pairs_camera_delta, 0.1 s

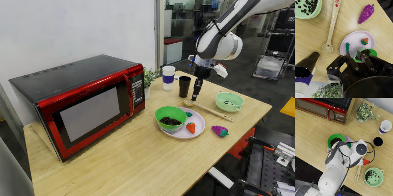R 241 -4 818, -14 88 45, -34 39 -86, 37. Camera 561, -2 -85 -52

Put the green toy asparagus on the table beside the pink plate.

position x=-5 y=+1 z=+14 rotation rx=+0.3 ry=-0.9 rz=+0.3 grip=+1
